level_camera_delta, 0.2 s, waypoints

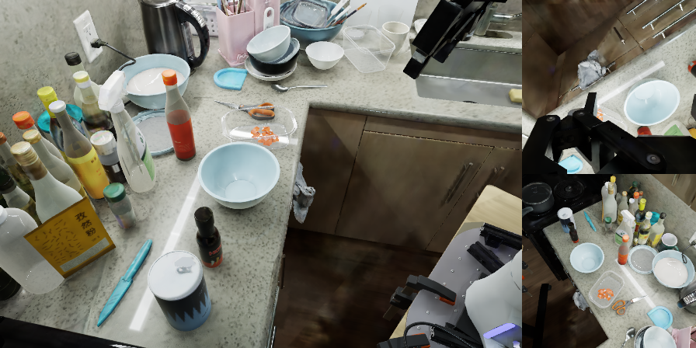R 240 280 464, -23 97 4, -70 -14 -70, 89. Camera 666, 0 74 67, 100 0 0

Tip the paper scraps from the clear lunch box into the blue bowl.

R494506509500500500460
